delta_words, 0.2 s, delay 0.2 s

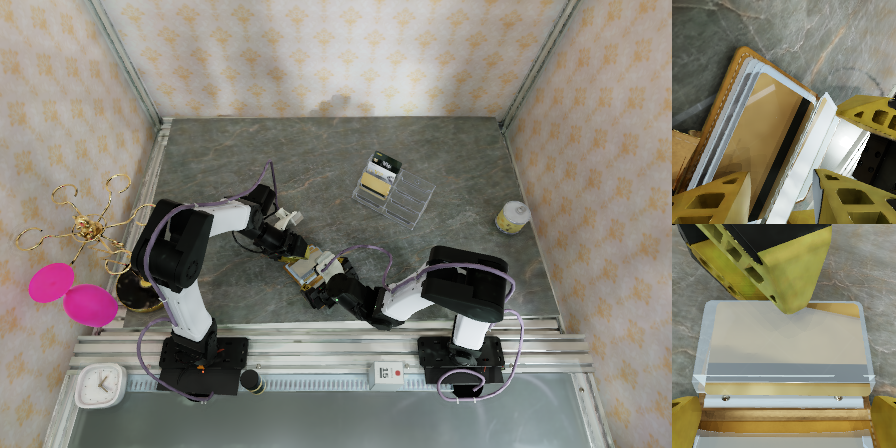R -23 936 380, -56 54 64, 74 -2 67, 84. L -67 925 423, 72 67 -18, 66 -74 -14, 27. Camera 960, 2 87 49, 100 -2 0

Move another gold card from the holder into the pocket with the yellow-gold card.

R right 0 tipaway 0 close 5 L left 3 down 7 near 2 tipleft 1 open 1
